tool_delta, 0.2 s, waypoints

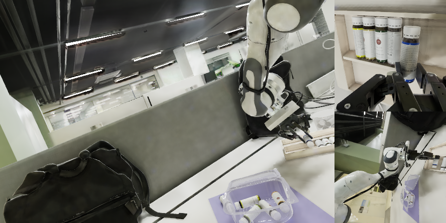R 470 370 880, 42 90 -11, -81 43 39, 22. Camera 415, -2 6 100, 93 37 0

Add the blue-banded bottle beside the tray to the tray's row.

R504500510499497500478
